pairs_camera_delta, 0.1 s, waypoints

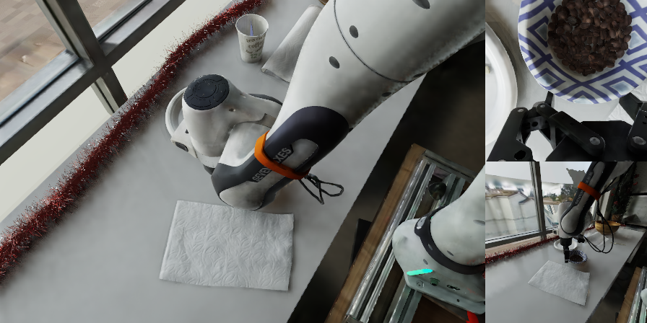R -43 50 778, 3 44 90, 34 84 -43, 88. Camera 735, 0 -44 -90

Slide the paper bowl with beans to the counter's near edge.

position x=+74 y=-25 z=+10 rotation rx=+0.2 ry=-1.8 rz=+0.0
